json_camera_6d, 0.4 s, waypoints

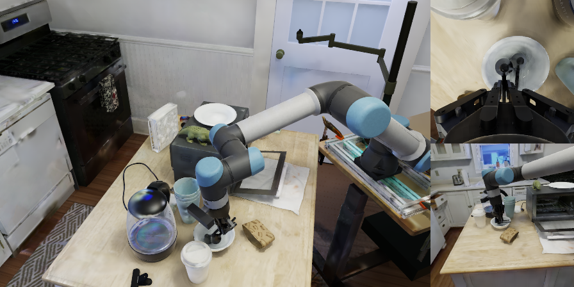R 24 276 1125, 15 72 68, -69 -42 59, 9. Camera 951, 0 -81 -58
{"arm": {"position": [0.024, 0.276, 1.125], "rotation": [-0.708, 0.557, -0.434, -0.691, -0.418, 0.590], "gripper": 0.009}}

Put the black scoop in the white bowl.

{"arm": {"position": [0.027, 0.290, 1.134], "rotation": [-0.706, 0.564, -0.429, -0.691, -0.416, 0.591], "gripper": 0.002}}
